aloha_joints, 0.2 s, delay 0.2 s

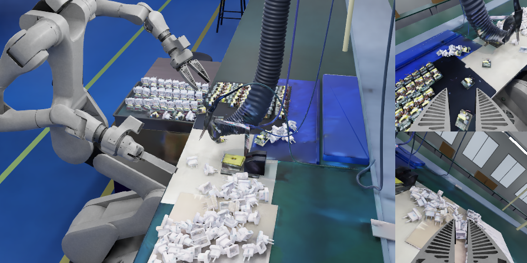R joints -132 -2 3 -150 -35 -29 12, 455 -309 149, 94 -13 -32, 7 -82 56, 26. L joints 156 55 -62 -136 -45 35 -25, 417 367 152, 68 -29 -67, -55 -80 -22, 59. Camera 820 -1704 1066, -17 86 -48, 98 20 0
[2.716, 0.956, -1.078, -2.377, -0.778, 0.617, -0.433, 0.49, -2.306, -0.035, 0.059, -2.614, -0.608, -0.507, 0.217, 0.22]

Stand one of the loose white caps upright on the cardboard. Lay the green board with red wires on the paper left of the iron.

[2.702, 1.176, -1.061, -1.983, -0.678, 0.430, -0.760, 0.49, -2.177, -0.071, 0.005, -2.429, -0.701, -0.493, 0.120, 0.23]
